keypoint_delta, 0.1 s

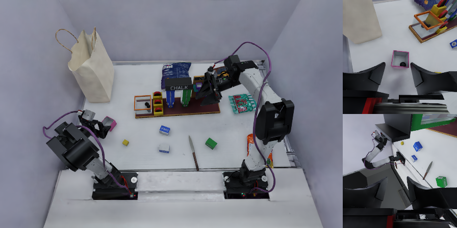R 126 705 475, -88 46 -10, 46 89 2, 59. L -368 895 449, 43 33 84, 90 -9 -42, 77. Camera 954, 0 87 49, 100 0 0

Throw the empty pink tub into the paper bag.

R500500500502504500498496500 L499507497510488497504477509
